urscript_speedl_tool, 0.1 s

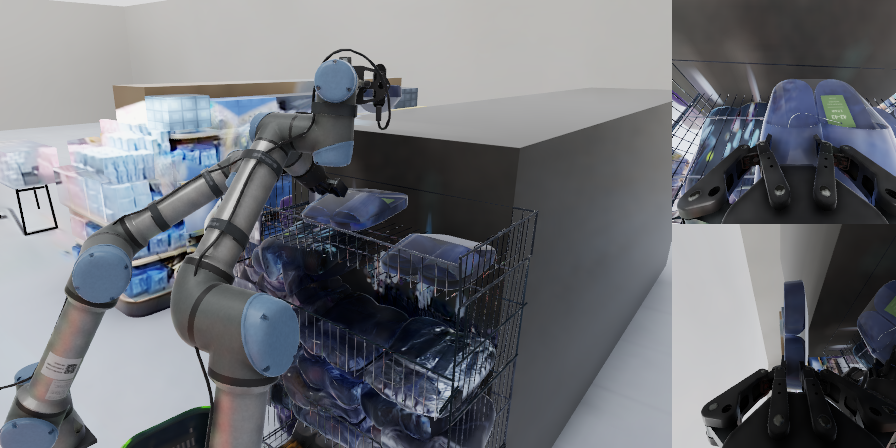R 28 60 1225, 10 10 99, -1 99 -10, 19. L 4 355 1330, 54 65 54, 74 -6 -67, 58. Camera 1648, 0 31 95, 100 0 0

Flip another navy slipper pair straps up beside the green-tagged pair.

speedl(in_tool([-0.009, 0.021, -0.009, -0.02, 0.01, 0.01]), a=5) # right
rq_move(255) # right
speedl(in_tool([-0.040, 0.026, 0.024, 0.02, -0.05, 0.02]), a=5) # left
rq_move(198) # left
